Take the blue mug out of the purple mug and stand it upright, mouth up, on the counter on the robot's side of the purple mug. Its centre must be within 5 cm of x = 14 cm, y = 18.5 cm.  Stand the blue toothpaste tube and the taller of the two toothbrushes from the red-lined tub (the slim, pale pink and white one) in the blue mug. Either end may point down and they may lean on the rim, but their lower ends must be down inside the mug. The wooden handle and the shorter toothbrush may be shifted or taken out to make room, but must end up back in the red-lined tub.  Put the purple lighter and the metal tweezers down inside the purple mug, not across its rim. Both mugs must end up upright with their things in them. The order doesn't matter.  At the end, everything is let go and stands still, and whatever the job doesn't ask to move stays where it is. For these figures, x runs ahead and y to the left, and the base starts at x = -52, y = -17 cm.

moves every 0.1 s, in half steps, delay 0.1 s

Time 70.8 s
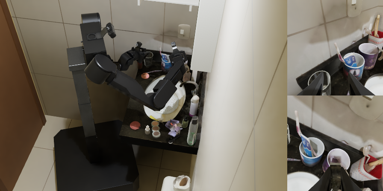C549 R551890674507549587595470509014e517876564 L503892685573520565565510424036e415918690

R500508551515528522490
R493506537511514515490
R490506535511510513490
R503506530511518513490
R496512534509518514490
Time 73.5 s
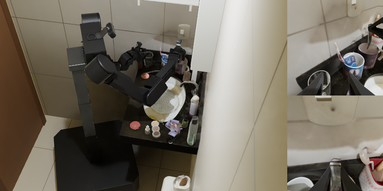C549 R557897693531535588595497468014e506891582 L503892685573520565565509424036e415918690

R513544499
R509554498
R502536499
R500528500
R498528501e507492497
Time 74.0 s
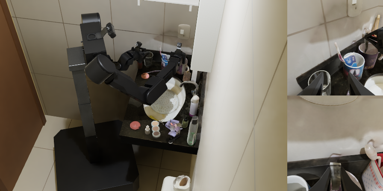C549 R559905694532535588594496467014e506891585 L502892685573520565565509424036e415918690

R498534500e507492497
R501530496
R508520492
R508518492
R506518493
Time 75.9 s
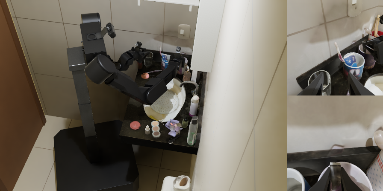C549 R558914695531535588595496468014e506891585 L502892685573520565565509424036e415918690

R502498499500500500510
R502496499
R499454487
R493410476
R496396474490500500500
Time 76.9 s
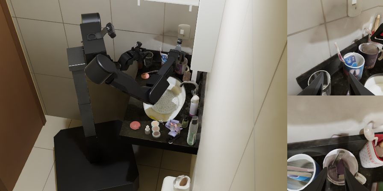C549 R556901686527565571594497467024e510886582 L502892685573520565565509424036e415918690

R508434467487504501500
R510456490501500494500
R503486495
R503490495
R503492495
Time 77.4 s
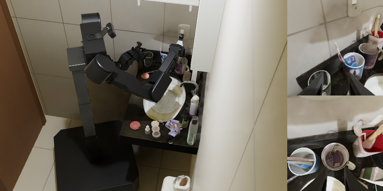C549 R557892681527572564594496465024e514882582 L502892685573520565565509424036e415918690

R503492495
R503494495
R500494498
R500496500
R500496500
hold
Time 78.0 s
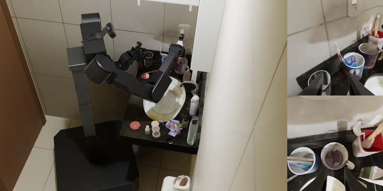C549 R557892681527572564594496465024e514882581 L502892685573520565565509424036e415918690

hold
hold
hold
hold
hold
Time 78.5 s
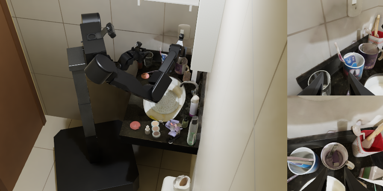C549 R557892681527572564594496465024e514882581 L502892685573520565565509424036e415918690

hold
hold
hold
hold
hold
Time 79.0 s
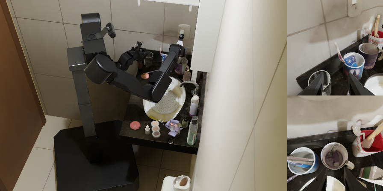C549 R557892681527572564594496465024e514882581 L502892685573520565565509424036e415918690

done
